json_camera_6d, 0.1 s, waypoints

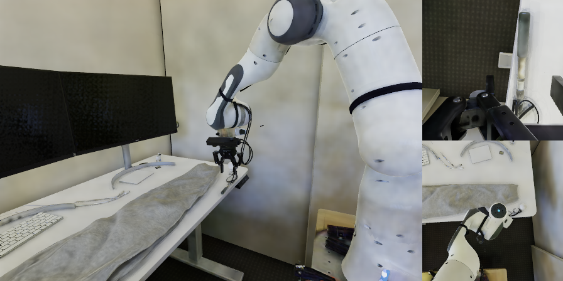R 80 144 949, 5 98 21, -92 -4 40, 56. Camera 447, -3 -97 -23
{"arm": {"position": [0.080, 0.144, 0.949], "rotation": [-0.400, 0.210, -0.892, -0.916, -0.042, 0.400], "gripper": 0.056}}

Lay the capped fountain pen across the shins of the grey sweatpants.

{"arm": {"position": [0.077, 0.203, 0.975], "rotation": [-0.393, 0.214, -0.894, -0.919, -0.064, 0.389], "gripper": 0.042}}
